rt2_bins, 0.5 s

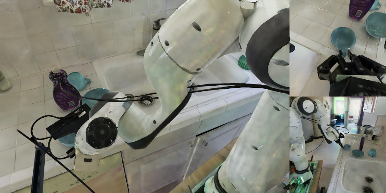R 418 359 34, 57 11 -82, 20 -98 1, 30. Camera -20 378 659, 58 -41 -71, -58 -81 0

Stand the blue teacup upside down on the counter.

0 128 128 137 129 128 128 255
